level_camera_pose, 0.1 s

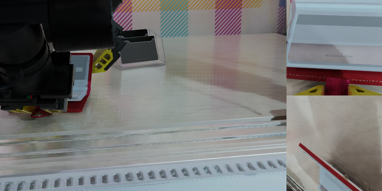R -131 116 619, -61 78 -18, 75 63 20, 92. L -137 164 484, -5 71 70, 100 3 5, 19. Camera 180, 0 30 95, 100 1 0
R467529405439578482575563520092 L466541371495571570600503505019

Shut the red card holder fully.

R467528403439578482575563519092 L466541371495571570600503505009
